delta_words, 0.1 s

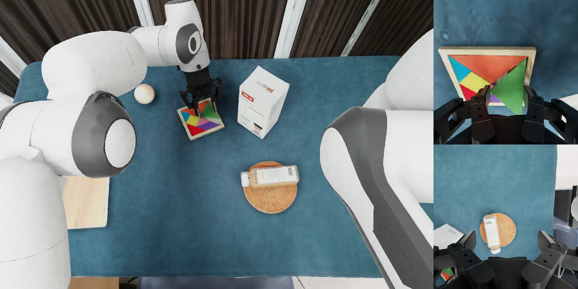R 246 552 206, 2 100 0, -5 0 -100, 85. L -46 835 496, 17 89 -42, 92 1 39, 45. Camera 871, -1 91 41, 100 2 0

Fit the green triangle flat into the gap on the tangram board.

L right 1 down 5 away 8 tipaway 1 close 25
